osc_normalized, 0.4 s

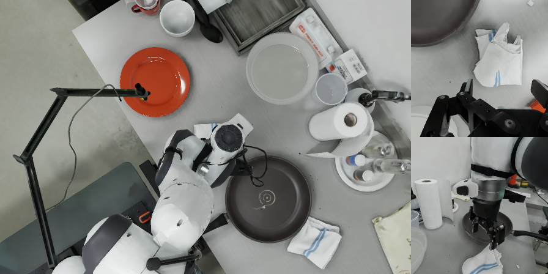R 480 149 167, -2 0 -100, -82 57 2, 85. Camera 411 138 1473, 3 4 -100, 83 -56 0

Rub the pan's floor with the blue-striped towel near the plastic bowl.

[-0.003, -0.001, 0.005, -0.002, 0.005, 0.003, -1.00]
